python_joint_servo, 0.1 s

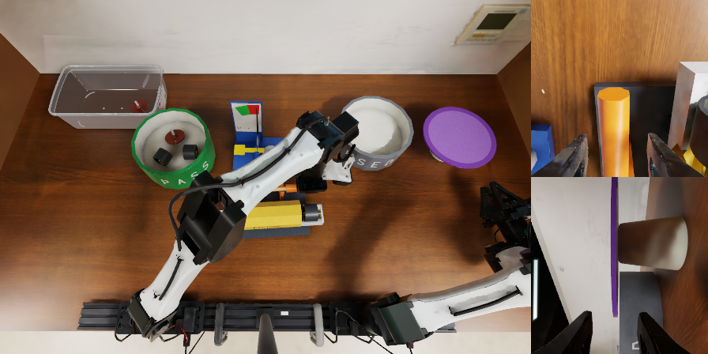R joints -69 140 62 77 -84 90, 310 -580 86, 96 26 0, 0 1 -100, 30. L joints -48 136 126 -78 0 38, 315 -101 98, 0 -2 -100, -100 -6 0, 38. Camera 43 1 785, 39 1 -92, 1 -100 0
right.servo_j([-1.201, 2.452, 1.076, 1.350, -1.467, 1.565])
right.gripper.move(0.030)
left.servo_j([-0.845, 2.382, 2.191, -1.355, -0.007, 0.663])
left.gripper.move(0.038)

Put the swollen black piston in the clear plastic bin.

left.servo_j([-0.861, 2.227, 2.225, -1.462, 0.010, 0.635])
left.gripper.move(0.064)
